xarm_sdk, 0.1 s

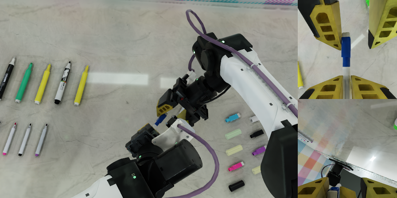R 353 -34 79, -42 67 -62, -50 -74 -46, 35. L 311 0 98, 72 -1 -70, -51 -69 -51, 8. Camera 149 3 755, 35 1 -94, 4 -100 0
right.set_servo_cartesian([353.1, -34.3, 78.8, -143.6, 39.8, -9.0])
right.set_gripper_position(324)
left.set_servo_cartesian([311.1, 0.3, 97.6, -143.8, -30.2, -56.4])
left.set_gripper_position(72)

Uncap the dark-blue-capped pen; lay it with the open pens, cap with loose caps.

right.set_servo_cartesian([354.1, -28.7, 91.6, -140.9, 38.9, -7.8])
left.set_servo_cartesian([313.1, -1.7, 100.0, -144.1, -31.0, -56.2])
left.set_gripper_position(0)
